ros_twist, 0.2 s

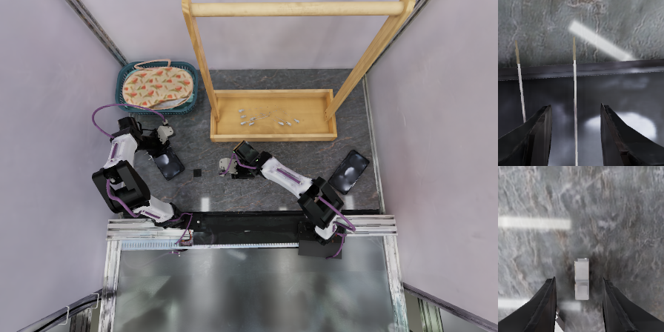R 226 49 25, -10 47 -88, 98 18 -1, 28. L 305 415 31, 29 -39 -87, -77 -64 2, 30. Camera 47 10 1004, 21 2 -98, 9 -100 0

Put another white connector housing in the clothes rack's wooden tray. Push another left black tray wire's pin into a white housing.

right_twist: {linear: {x: 0.000, y: -0.001, z: -0.017}, angular: {x: 0.00, y: 0.00, z: 0.00}}
right_gripper: {position: 0.028}
left_twist: {linear: {x: -0.001, y: 0.000, z: -0.018}, angular: {x: 0.00, y: 0.00, z: 0.00}}
left_gripper: {position: 0.030}
